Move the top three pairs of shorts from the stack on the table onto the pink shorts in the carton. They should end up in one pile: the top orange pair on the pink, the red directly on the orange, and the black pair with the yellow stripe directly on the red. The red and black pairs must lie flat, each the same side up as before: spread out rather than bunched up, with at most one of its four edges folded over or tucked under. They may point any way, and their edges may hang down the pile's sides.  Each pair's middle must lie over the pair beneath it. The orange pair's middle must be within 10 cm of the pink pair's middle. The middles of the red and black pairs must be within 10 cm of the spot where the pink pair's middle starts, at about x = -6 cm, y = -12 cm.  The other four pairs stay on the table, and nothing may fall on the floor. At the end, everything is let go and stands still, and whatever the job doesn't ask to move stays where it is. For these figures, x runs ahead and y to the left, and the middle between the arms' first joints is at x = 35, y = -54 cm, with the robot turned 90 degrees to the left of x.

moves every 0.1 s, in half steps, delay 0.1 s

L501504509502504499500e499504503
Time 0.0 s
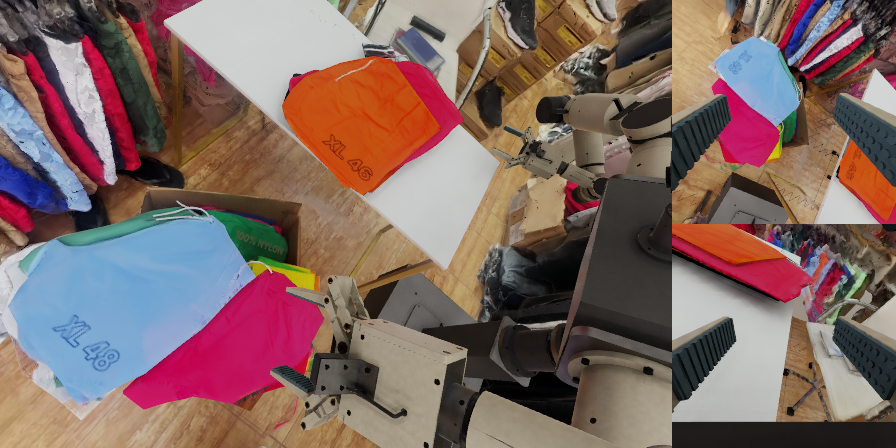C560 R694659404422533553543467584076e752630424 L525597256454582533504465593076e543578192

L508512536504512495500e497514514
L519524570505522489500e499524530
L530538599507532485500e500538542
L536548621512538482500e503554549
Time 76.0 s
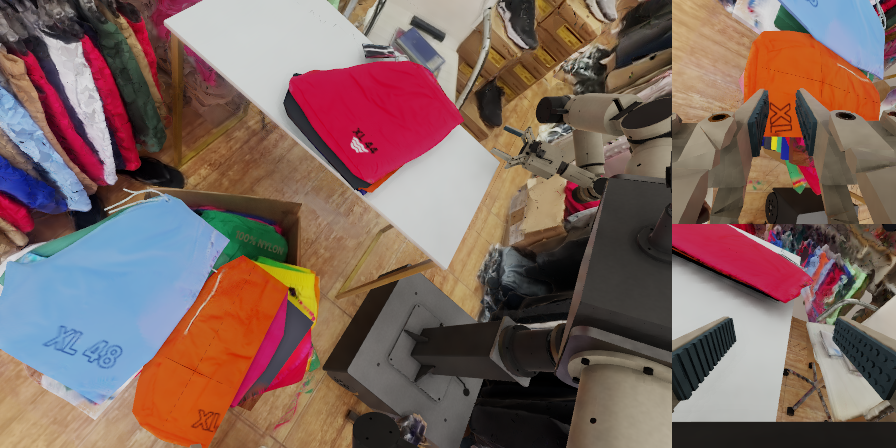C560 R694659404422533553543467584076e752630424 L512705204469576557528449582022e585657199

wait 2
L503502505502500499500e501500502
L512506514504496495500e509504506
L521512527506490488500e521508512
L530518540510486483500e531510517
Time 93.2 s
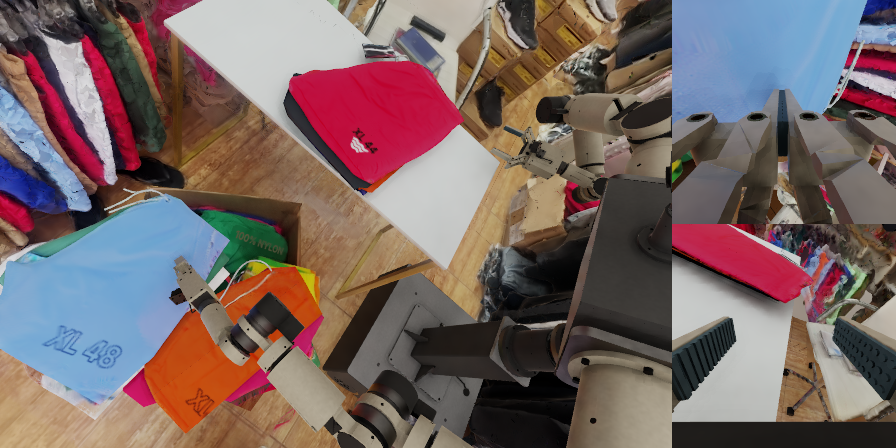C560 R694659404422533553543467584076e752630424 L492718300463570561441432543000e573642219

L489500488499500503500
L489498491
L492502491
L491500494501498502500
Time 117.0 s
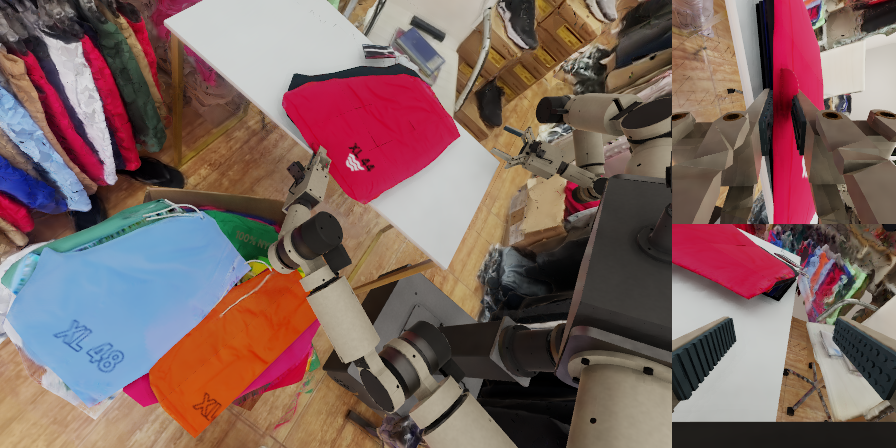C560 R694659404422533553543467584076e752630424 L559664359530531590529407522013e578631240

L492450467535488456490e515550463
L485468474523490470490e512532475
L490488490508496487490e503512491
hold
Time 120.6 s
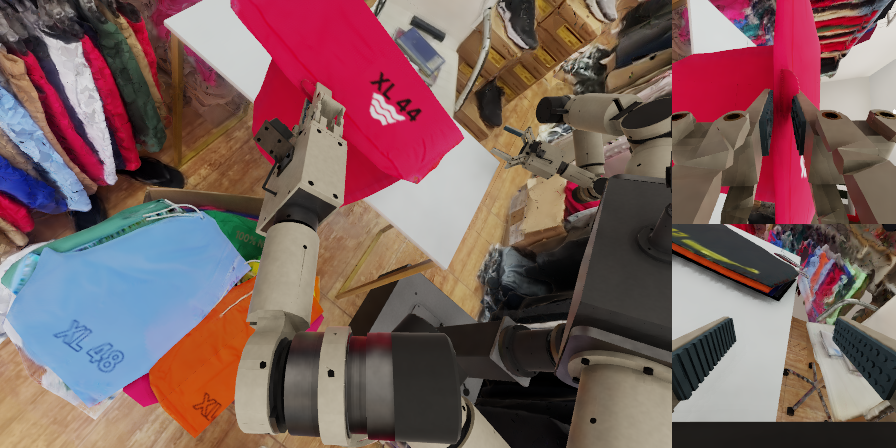C560 R694659404422533553543467584076e752630424 L528580322517527595523406523013e558604237

hold
hold
hold
hold
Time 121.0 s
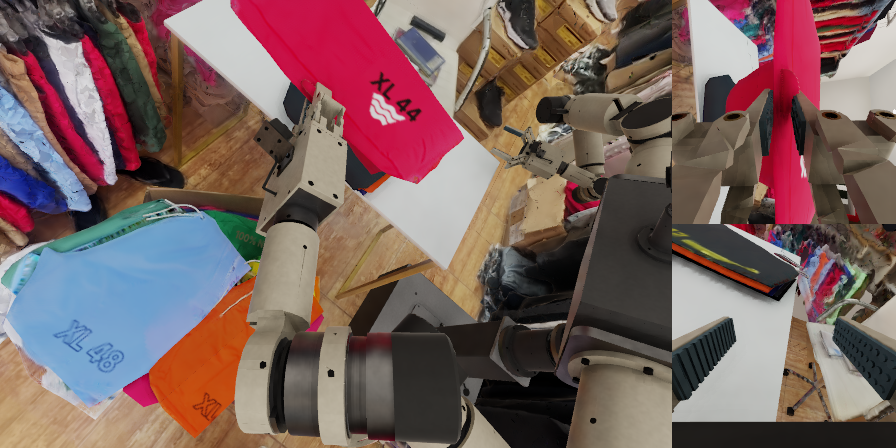C560 R694659404422533553543467584076e752630424 L528580322517527595523406523013e558604237

hold
hold
hold
hold
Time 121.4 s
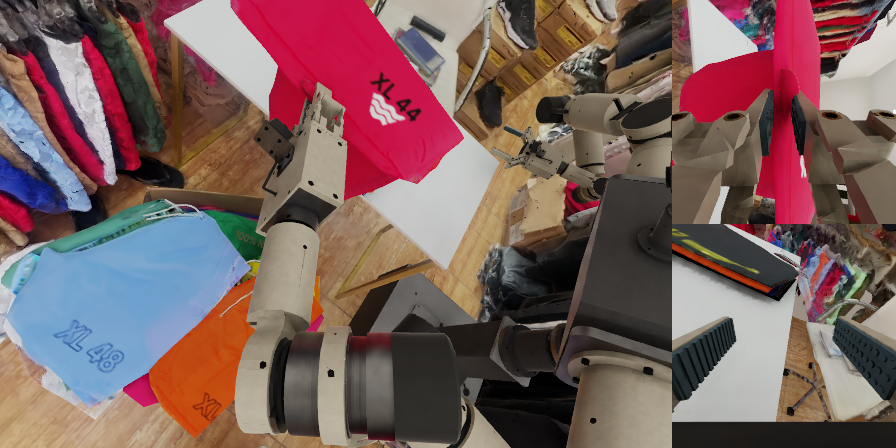C560 R694659404422533553543467584076e752630424 L528580322517527595523406523013e558604237

hold
hold
hold
hold
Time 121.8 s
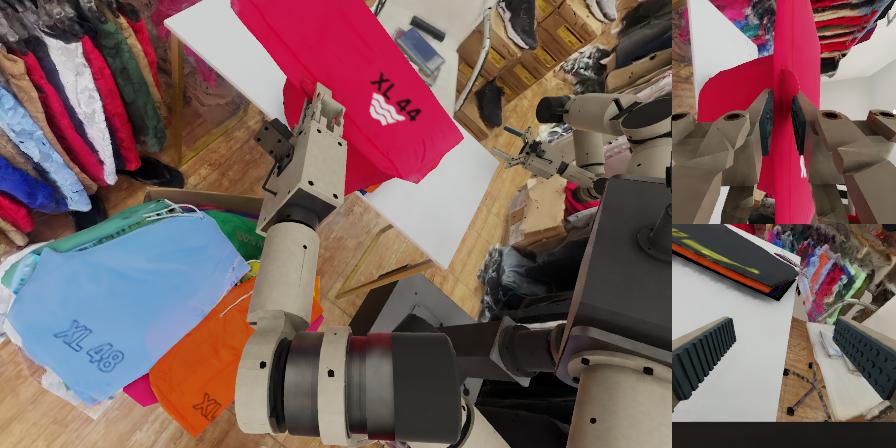C560 R694659404422533553543467584076e752630424 L528580322517527595523406523013e558604237

hold
hold
hold
hold
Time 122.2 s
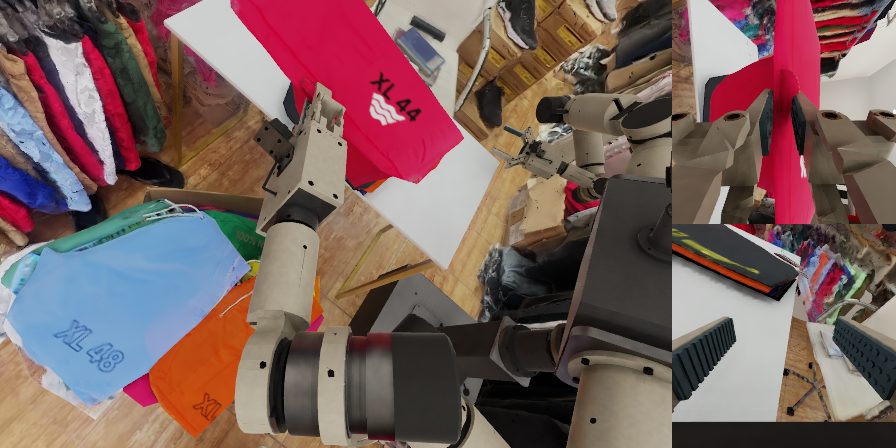C560 R694659404422533553543467584076e752630424 L528580322517527595523406523013e558604237

hold
hold
hold
hold
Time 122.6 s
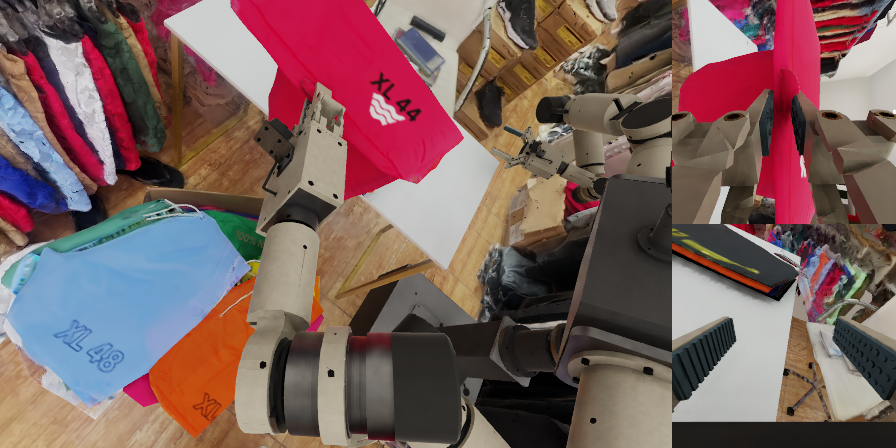C560 R694659404422533553543467584076e752630424 L528580322517527595523406523013e558604237

hold
L503510498502502499490e503510501
L513538491502506499490e512534499
L528574481503508501490e523566498
L538606467504510499490e541594496
L547630452505510497490e555608491
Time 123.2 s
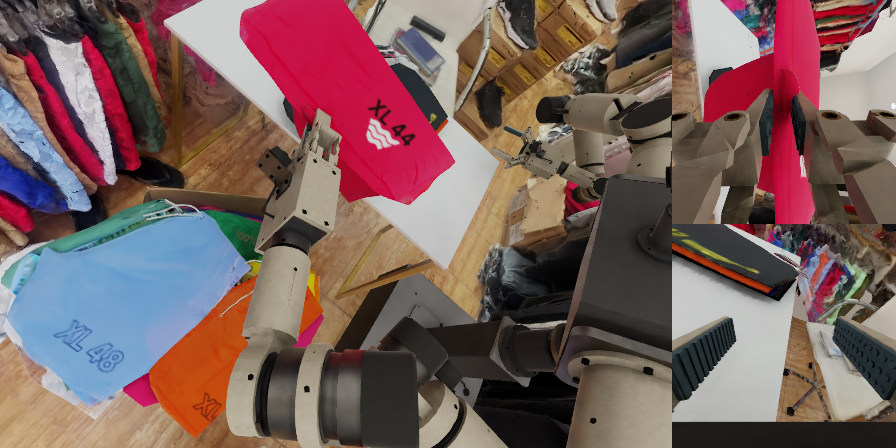C560 R694659404422533553543467584076e752630424 L533592318522526594524405520013e562615236

L554644438507508495490e572616484
L561652426505504497490e585616475
L565652416502500496490e595608468
L569644410502498496490e600594465
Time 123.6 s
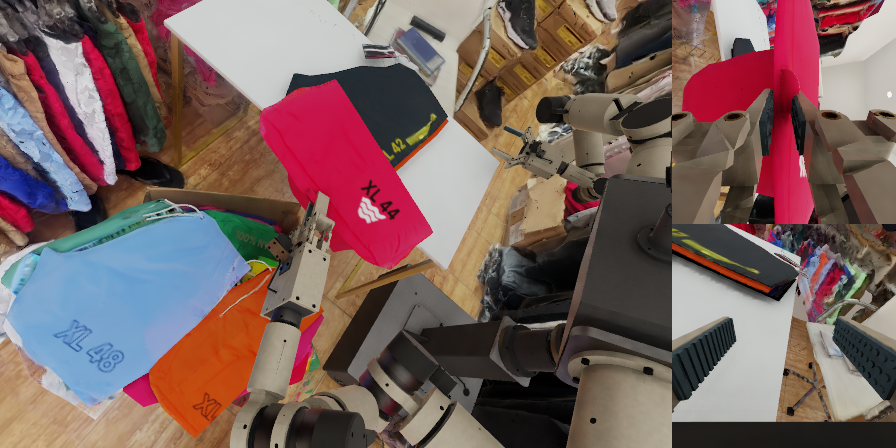C560 R694659404422533553543467584076e752630424 L545623304527522594523404516013e577638232

L570626412501494497490e599576463
L563604419496494498490e586558467
L551576437496496498490e564538473
L531544464e540520484
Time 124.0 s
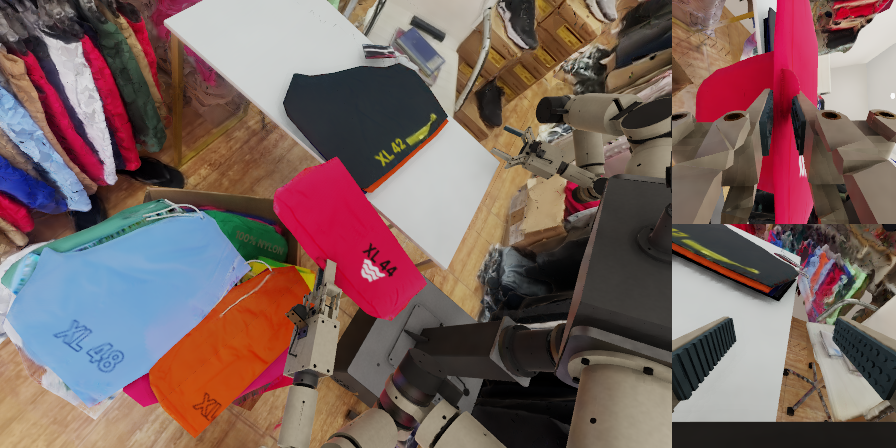C560 R694659404422533553543467584076e752630424 L559648286524522594521404517013e596653226

L512516486e515508494
hold
hold
hold
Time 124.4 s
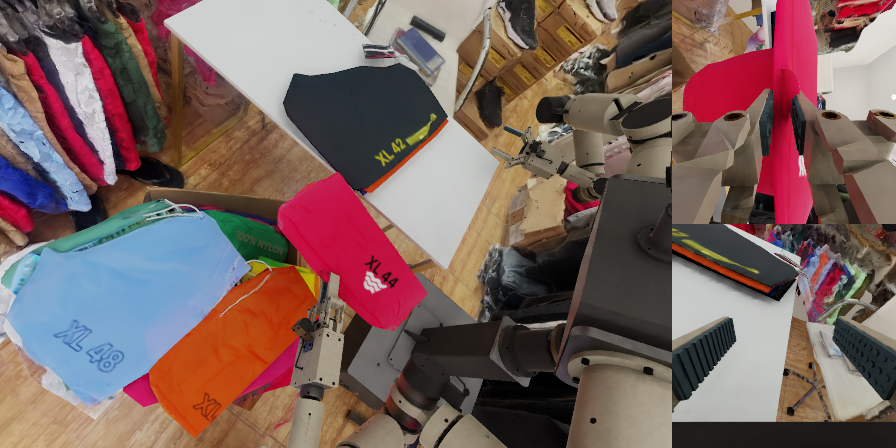C560 R694659404422533553543467584076e752630424 L561651283524522595521404518013e600655224

hold
hold
hold
hold
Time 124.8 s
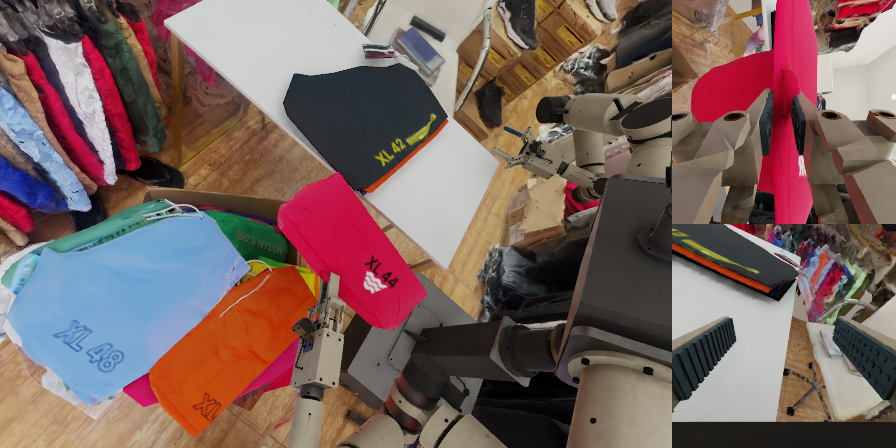C560 R694659404422533553543467584076e752630424 L561651283524522595521404518013e600655224

hold
hold
hold
hold
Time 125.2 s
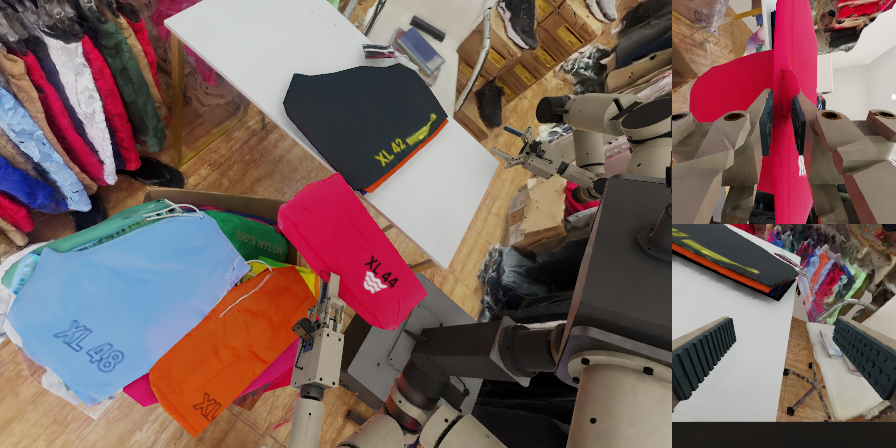C560 R694659404422533553543467584076e752630424 L561651283524522595521404518013e600655224

hold
hold
hold
L485512489495496503490e493502493
L449542455488492511490e474506469
